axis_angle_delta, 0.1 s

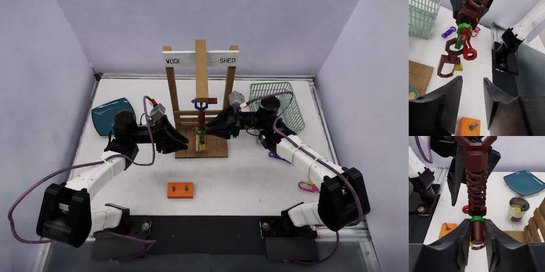R 259 -10 292, -4 100 -1, 100 4 -1, 16. L 229 73 249, 5 -100 -2, -90 -6 43, 28. Camera -165 14 956, 51 -1 -86, 0 -100 1

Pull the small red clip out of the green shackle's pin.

right position: 0.0 0.0 0.0; gripper: 0.0
left position: 0.7 0.2 1.6; rotation: -0.88 -0.27 0.39 1.6; gripper: 2.8
